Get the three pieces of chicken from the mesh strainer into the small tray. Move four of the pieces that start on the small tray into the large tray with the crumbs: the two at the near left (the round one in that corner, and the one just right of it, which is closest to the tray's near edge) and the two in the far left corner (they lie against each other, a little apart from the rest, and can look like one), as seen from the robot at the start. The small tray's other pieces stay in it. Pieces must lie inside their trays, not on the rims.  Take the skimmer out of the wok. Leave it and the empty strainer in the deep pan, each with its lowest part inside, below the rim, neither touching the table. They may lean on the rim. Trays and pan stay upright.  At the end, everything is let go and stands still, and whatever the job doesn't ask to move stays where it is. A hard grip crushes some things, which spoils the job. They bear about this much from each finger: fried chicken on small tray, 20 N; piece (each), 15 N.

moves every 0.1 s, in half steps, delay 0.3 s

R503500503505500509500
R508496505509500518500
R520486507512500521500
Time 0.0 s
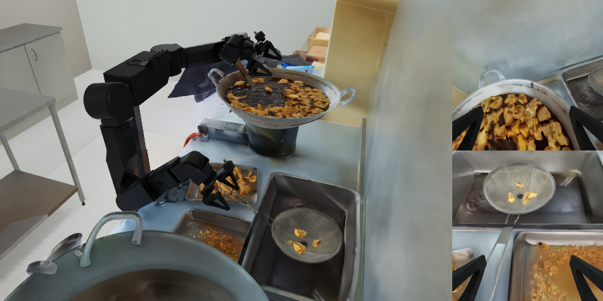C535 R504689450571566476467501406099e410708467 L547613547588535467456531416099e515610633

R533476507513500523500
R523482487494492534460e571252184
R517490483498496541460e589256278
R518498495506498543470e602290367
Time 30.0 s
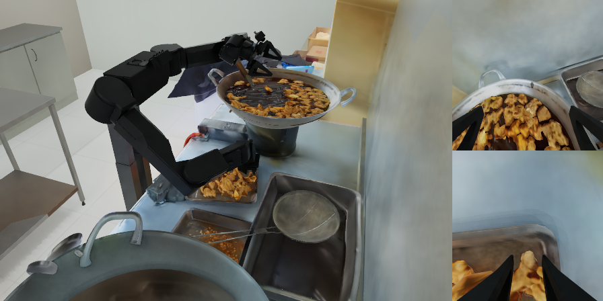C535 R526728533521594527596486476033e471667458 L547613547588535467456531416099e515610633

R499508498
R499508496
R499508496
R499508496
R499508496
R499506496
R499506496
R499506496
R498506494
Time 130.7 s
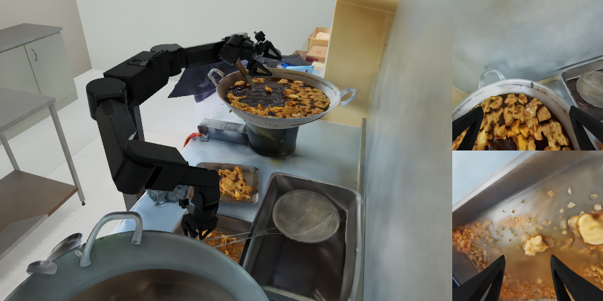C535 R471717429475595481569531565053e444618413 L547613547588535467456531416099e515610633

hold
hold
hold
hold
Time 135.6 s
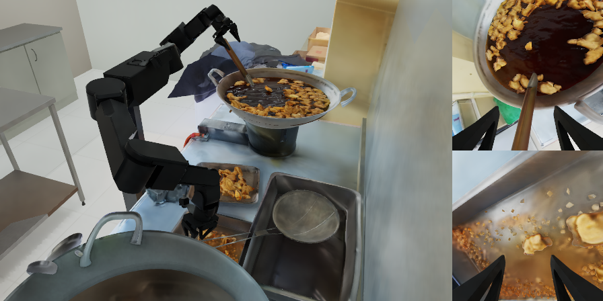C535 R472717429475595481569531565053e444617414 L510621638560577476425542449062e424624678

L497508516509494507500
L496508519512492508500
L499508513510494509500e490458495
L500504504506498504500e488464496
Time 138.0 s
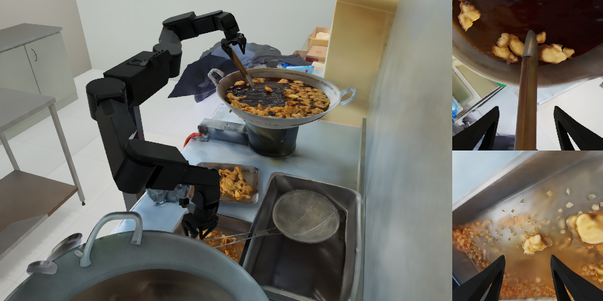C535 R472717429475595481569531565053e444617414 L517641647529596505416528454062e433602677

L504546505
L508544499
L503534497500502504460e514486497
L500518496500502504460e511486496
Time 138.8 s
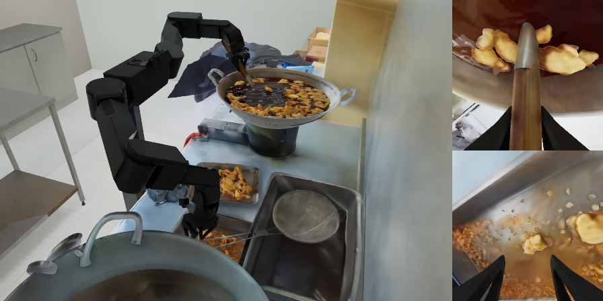C535 R472717429475595481569531565053e444617414 L520654648526596506415526455030e438597676

L495488504497502499490
L489476511495502498490
L484452519492502497490
L480430527491502493490e453466490
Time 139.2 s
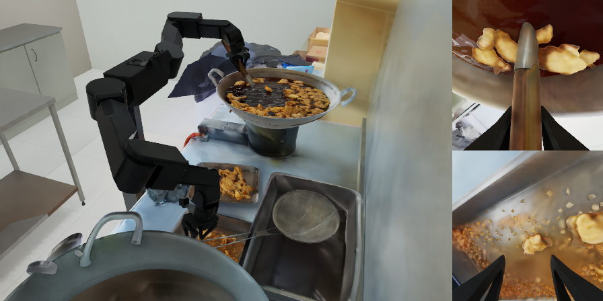C535 R472717429475595481569531565053e444617414 L520654648526596506414526456030e437597676

L490412523486502486490e454462485
L490408519483504489490
L502408506482508487490
L509406501482508486490
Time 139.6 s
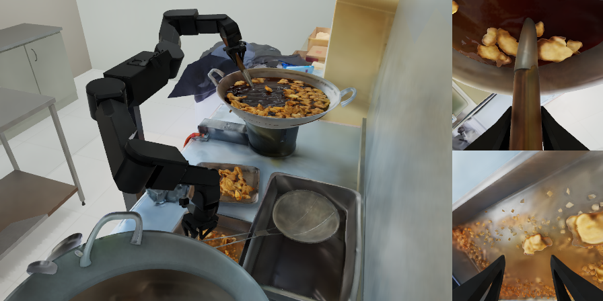C535 R472717429475595481569531565053e444617414 L515643651528596498413524458030e432594675

L510416498483508489490e496460484
L509420495483508489490e499452481
L505450502492500495490
L506476504496498495490
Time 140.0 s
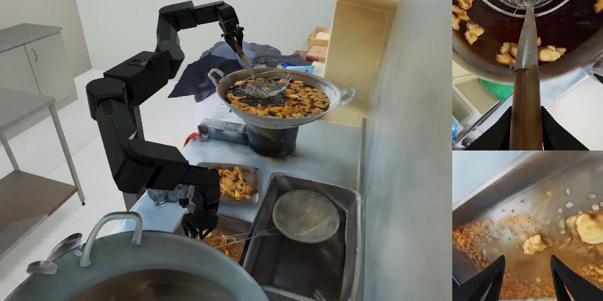C535 R472717429475595481569531565053e444617414 L516625649533592481410525464030e429588672

L503492501
L501492497
L501492497
L501492497
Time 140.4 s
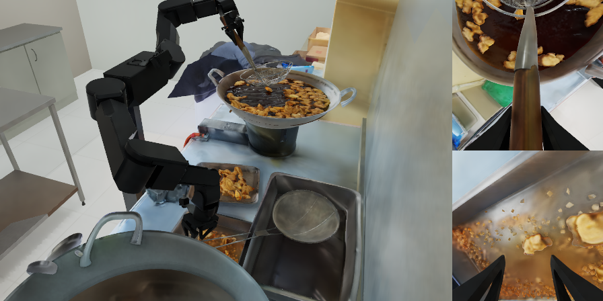C535 R472717429475595481569531565053e444617414 L516622650535592479411526463030e429584671

L501492497
L502494499
hold
hold
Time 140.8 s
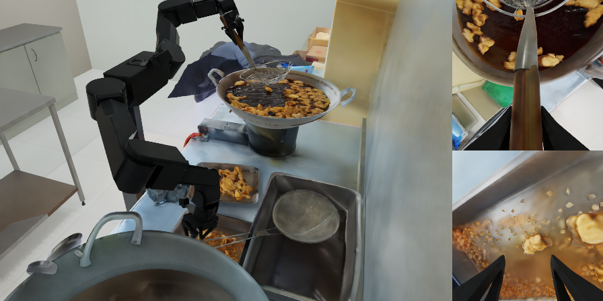C535 R472717429475595481569531565053e444617414 L516621649535591479411526463030e429584671

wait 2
L506502470496498500490
L512502440493494498490
L505504440
L500512434496506501490
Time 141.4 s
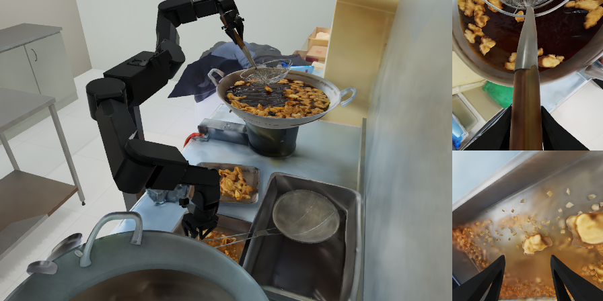C535 R472717429475595481569531565053e444617414 L518620649537590478412526459030e429584671

L507512429494502500490
L508510414493504498490
L505514406494506500490
L502516409496506500490
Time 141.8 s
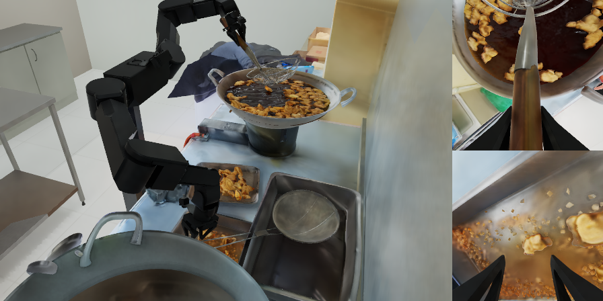C535 R472717429475595481569531565053e444617414 L520620636540589476415525454030e431584671

L501516412496508500490
L499512441498508501490
L498512439498506501490
L502512431497502499490
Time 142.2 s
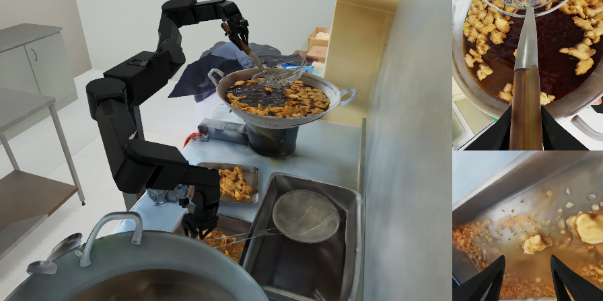C535 R472717429475595481569531565053e444617414 L522621623541587473415525453030e435585671

L500514415496506500490
L494516438498510501490
L493514441498508501490
L499508434
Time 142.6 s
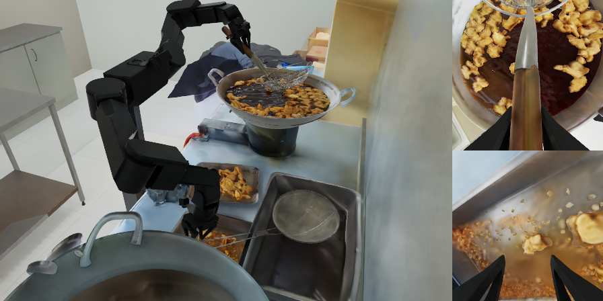C535 R472717429475595481569531565053e444617414 L523622611541586471416524451030e441586672

L498512415497508497490e564514495
L491518437497510499490e538500494
L491512448502506499490
L499504441500502496490
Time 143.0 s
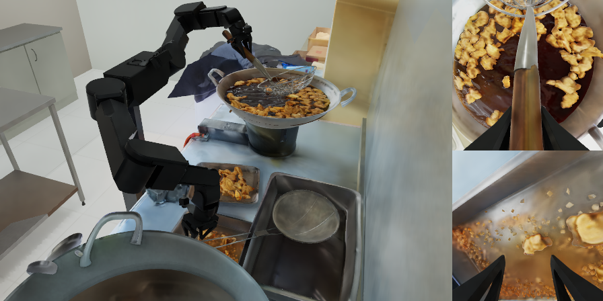C535 R472717429475595481569531565053e444617414 L524623599541585467416521451030e450588672

L496510422499506496490
L486514452504506500490
L491510454506506500490
L498508439499502498490
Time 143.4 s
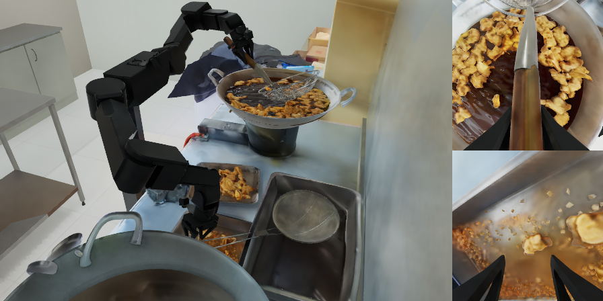C535 R472717429475595481569531565053e444617414 L524626586541584465415521452030e458581666

L496514427503504497490
L487514454504506500490
L487514454503506501490
L497510441
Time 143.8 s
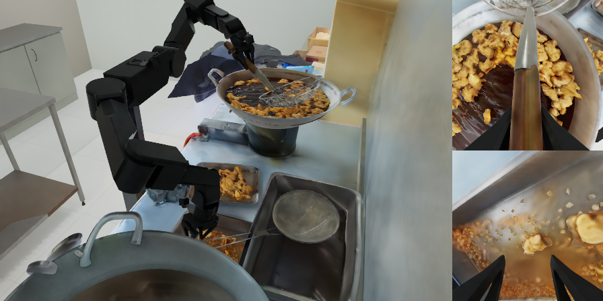C535 R472717429475595481569531565053e444617414 L524626575542583464415522451030e463570658

L498514426503504497490
L491512454504506499490
L492512456
L500512442
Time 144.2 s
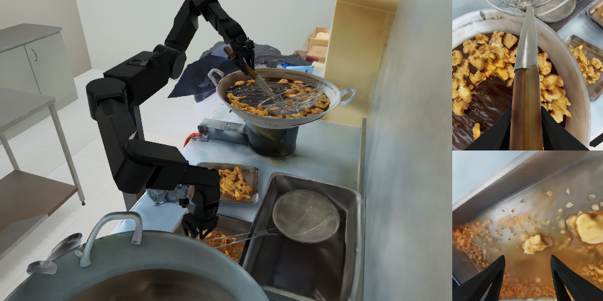C535 R472717429475595481569531565053e444617414 L523629563541584463414521453030e471560645

L500516425
L496514455
L503510456500502500490e537500462
L508510443e548506456
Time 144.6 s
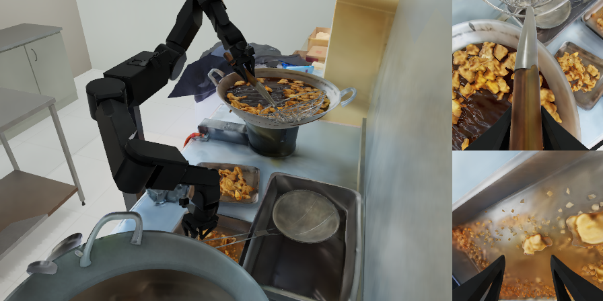C535 R472717429475595481569531565053e444617414 L523632551540584463414521454030e478554633

L503520424499502503490
L499512453
L508508454501500497490
L516508445499496498490e551522459
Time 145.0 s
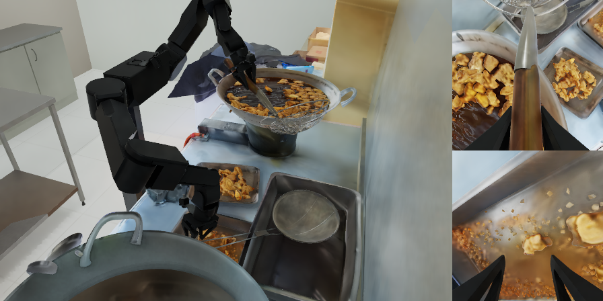C535 R472717429475595481569531565053e444617414 L523636542538585463414518452030e485553623

L513522427e566530437
L500518449
L508514459503498501490
L518512446501494502490e542530454
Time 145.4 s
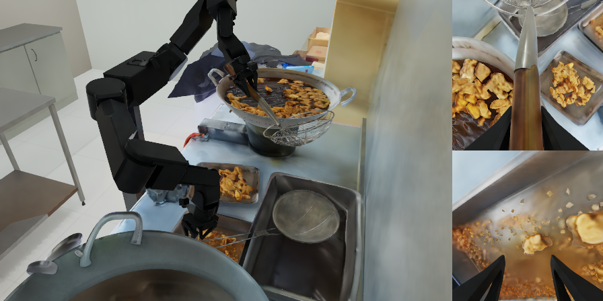C535 R472717429475595481569531565053e444617414 L524640531538586465414518452030e493553611

L522526429503496503490e559546435
L507524450
L512524463503496503490
L521522454503492503490e536540454
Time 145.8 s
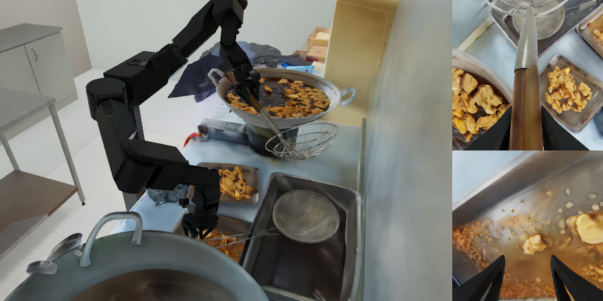C535 R472717429475595481569531565053e444617414 L525645521535588468415516451030e502558601

L524538440507490506490e549558439
L510532458503496507490
L511530466503496503490
L524526461502494499490e527546464
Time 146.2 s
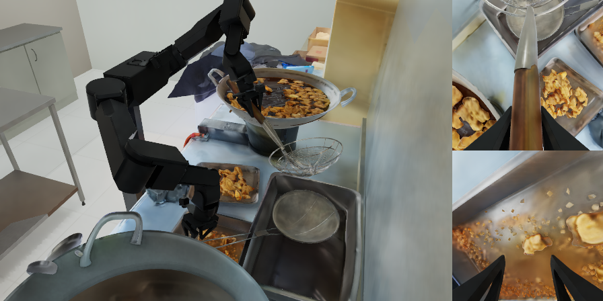C535 R472717429475595481569531565053e444617414 L526653512531592475416514448030e510567590

L527548451506492504490e537566450
L506544466503496507490
L507540478504496505490
L518536474502494499490e517546472
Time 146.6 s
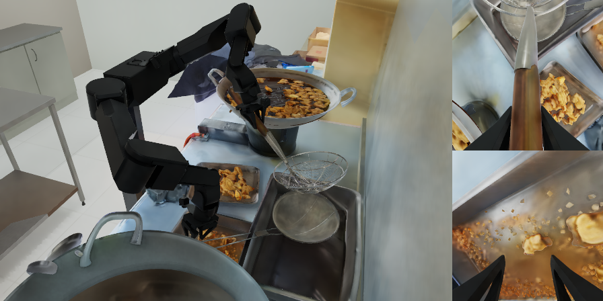C535 R472717429475595481569531565053e444617414 L529659505530593478418513445030e515575582

L522560473505492502490e522564462
L504550481502496506490
L499546492503498501490
L509546496500498496490
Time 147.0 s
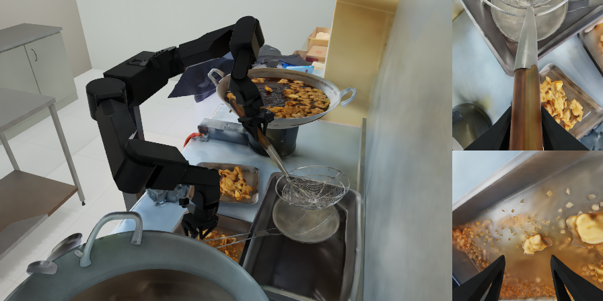C535 R472717429475595481569531565053e444617414 L530671500526595483420511442030e520586575

L511568500503496497490
L501556504506498500490
L501546504
L511532500500500496490
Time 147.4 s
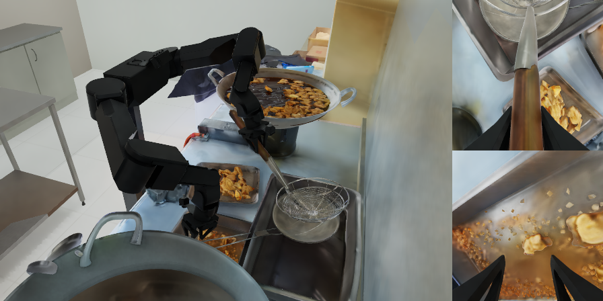C535 R472717429475595481569531565053e444617414 L530679498526595483421511440030e522594570

L513536501
L507538506503498497490
L504532505
L505522502
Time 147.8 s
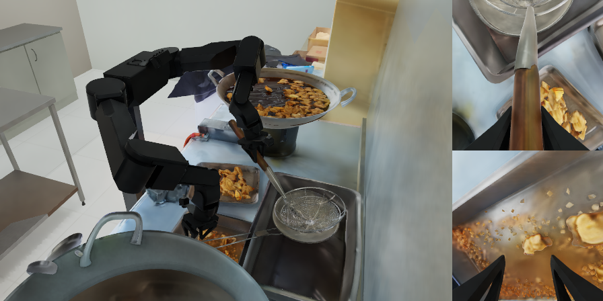C535 R472717429475595481569531565053e444617414 L529688498526595484421511439030e523600567

L509512501
L510512503502500495490e496498491
L506516504e498500488
L504514505
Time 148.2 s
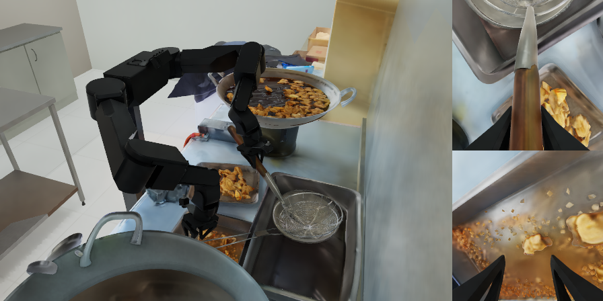C535 R472717429475595481569531565053e444617414 L529694499525596485422511439030e524604566

L508512503
L508508503
L508504503
L505502502
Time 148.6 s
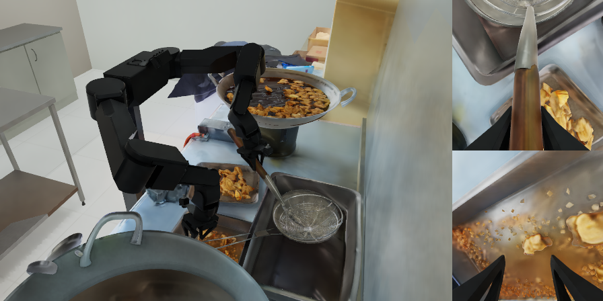C535 R472717429475595481569531565053e444617414 L529696499526596486422512438030e524605564

L503502503
L501502504
hold
hold
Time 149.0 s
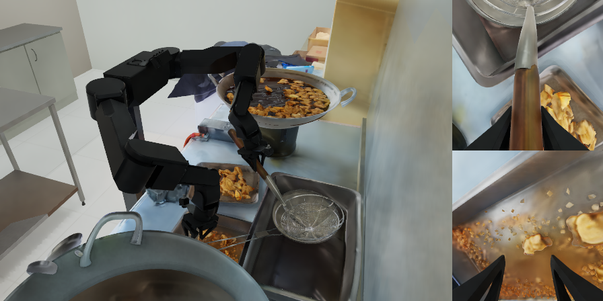C535 R472717429475595481569531565053e444617414 L529697499527595486422513438030e524606564

hold
L499500503501500502526
L498500501501500502526
L501500502500498500524
L501500502500498500506
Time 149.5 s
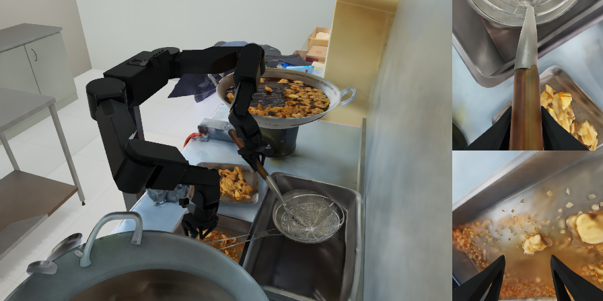C535 R472717429475595481569531565053e444617414 L530697499527595486422513439031e524606564

hold
hold
hold
L494480502
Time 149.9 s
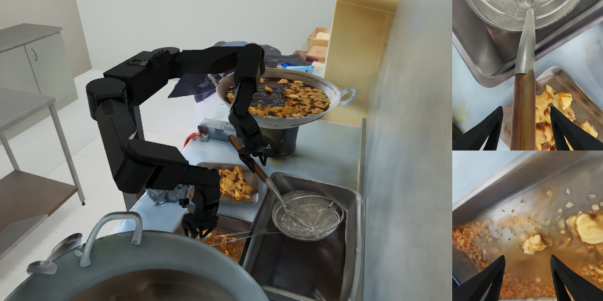C535 R472717429475595481569531565053e444617414 L530697499528595487422514438054e524606564

L491458504
L489426498
L493406494
L502404489
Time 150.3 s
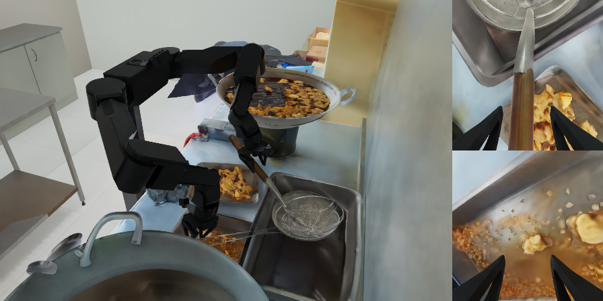C535 R472717429475595481569531565053e444617414 L528695499527595487422514439054e523603565

L503412486
L503448492
L502478495e501496508
L500498500e505510507
